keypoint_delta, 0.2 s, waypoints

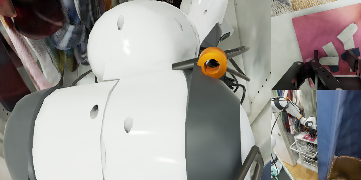R 109 849 449, -4 100 -2, -97 -4 24, 54. Camera 869, -2 90 44, 100 2 0

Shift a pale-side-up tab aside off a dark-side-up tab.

R505509509497500506505500503
